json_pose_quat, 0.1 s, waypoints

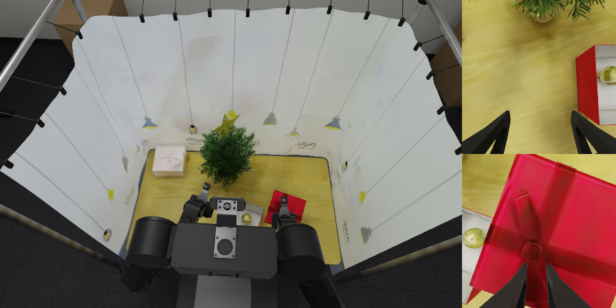R 242 -225 187, 52 0 -85, 6 -100 4, 19. L 276 115 193, 46 -16 -88, -31 -95 1, 63. Camera -162 -22 1380, 51 3 -86, 6 -100 0
{"right": {"position": [0.242, -0.225, 0.187], "rotation": [0.011, 0.962, 0.034, 0.269], "gripper": 0.019}, "left": {"position": [0.276, 0.115, 0.193], "rotation": [0.043, 0.957, -0.152, 0.245], "gripper": 0.063}}

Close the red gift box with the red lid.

{"right": {"position": [0.212, -0.173, 0.178], "rotation": [-0.015, 0.966, 0.033, 0.257], "gripper": 0.007}, "left": {"position": [0.277, 0.167, 0.207], "rotation": [0.034, 0.958, -0.123, 0.257], "gripper": 0.064}}
